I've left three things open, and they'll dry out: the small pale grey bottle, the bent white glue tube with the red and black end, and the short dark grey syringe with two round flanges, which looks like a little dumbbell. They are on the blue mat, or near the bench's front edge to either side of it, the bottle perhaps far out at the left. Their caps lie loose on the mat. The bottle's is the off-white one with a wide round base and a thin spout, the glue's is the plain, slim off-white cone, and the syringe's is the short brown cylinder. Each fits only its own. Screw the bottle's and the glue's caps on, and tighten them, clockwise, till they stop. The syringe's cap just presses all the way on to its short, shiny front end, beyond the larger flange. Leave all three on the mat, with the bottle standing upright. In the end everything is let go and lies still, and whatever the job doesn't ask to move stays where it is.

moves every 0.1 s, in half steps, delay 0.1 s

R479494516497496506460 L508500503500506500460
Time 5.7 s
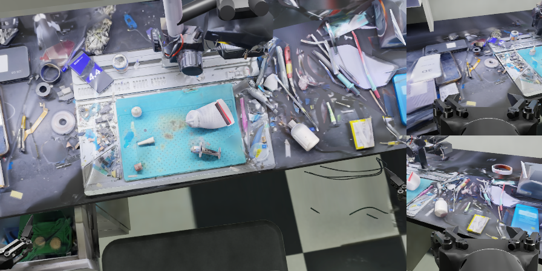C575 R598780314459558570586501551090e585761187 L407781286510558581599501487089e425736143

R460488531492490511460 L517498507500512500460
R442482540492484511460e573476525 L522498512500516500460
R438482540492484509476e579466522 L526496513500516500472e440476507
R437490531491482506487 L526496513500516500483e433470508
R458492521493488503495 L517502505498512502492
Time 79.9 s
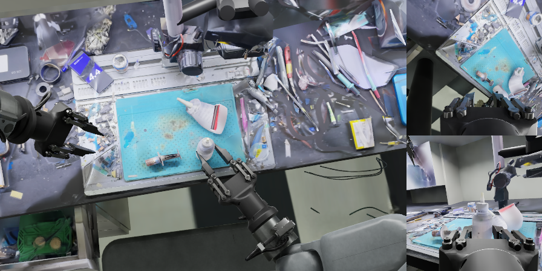C575 R500793320439507579579511561037e614730278 L453758313551586499547473584035e366669241

R498510498e511516472
R506516501
R504514499
R502506498
R500504498e504506489
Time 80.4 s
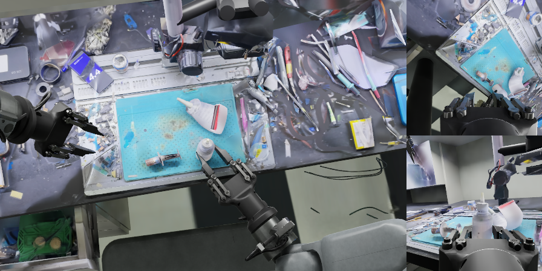C575 R500794320438507579579511561037e615732275 L453758313551586499547473584035e366669241

R500504498500500500507e507508483
R502504498
R502504498498500498514
R502504500 Le504490501
Re510508477 Le504488501
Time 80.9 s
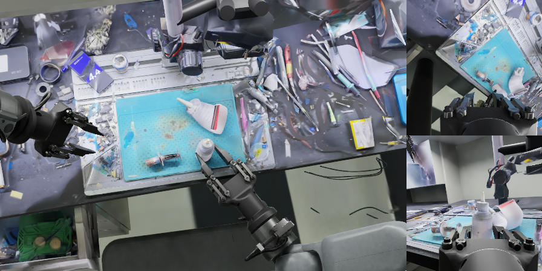C575 R500795320439507579579511561044e616733273 L453758313551586499547473584035e366669241

R498498500500500502493e511510474
R504502501500502500510
R500502500500500500512
R500500500500500500511
hold
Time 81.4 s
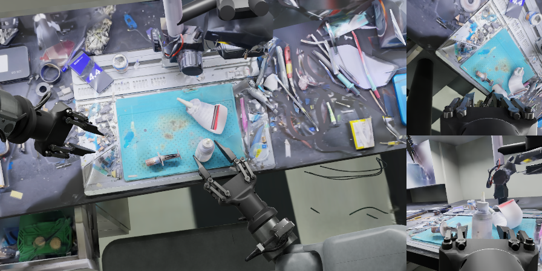C575 R500795320439507579579511561057e617734270 L453758313551586499547473584035e367668242

hold
hold
hold
hold
hold
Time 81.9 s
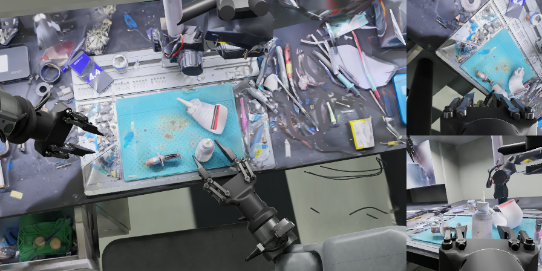C575 R500795320439507579579511561059e618734269 L453758313551586499547473584035e367668242

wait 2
R513496484
R524492468
R541490454
R546486447
R541488454e534478455
R540476456e537468454
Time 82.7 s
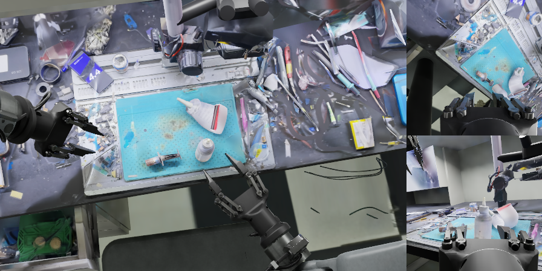C575 R507790310438507578578511561059e624729263 L453758313551586499547473584035e367668242

R543460455
R540462460
R532472467
R519486483
R509498494
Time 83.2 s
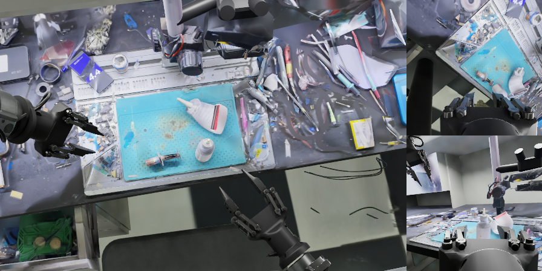C575 R514782301438507578578511561059e630722256 L453758313551586499547473584035e367668242

hold
hold
hold
hold
hold
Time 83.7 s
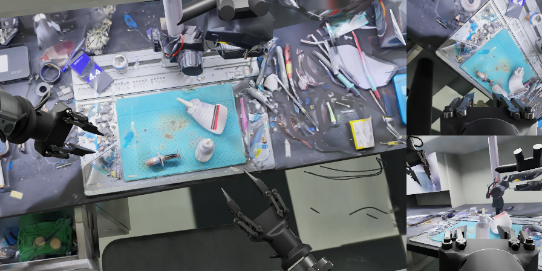C575 R514782301438507578579511561059e630721256 L453758313551586499547473584035e367668242

hold
hold
hold
hold
hold
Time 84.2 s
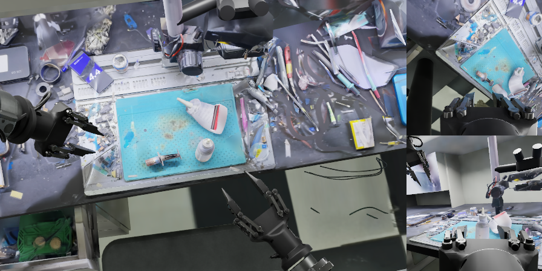C575 R515782301439507579579511561059e630721256 L453758313551586499547473584035e367668242

hold
hold
hold
hold
hold
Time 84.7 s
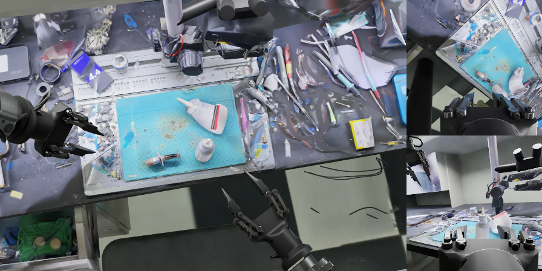C575 R515782301439507579579511561059e630721256 L453758313551586499547473584035e367668242

done
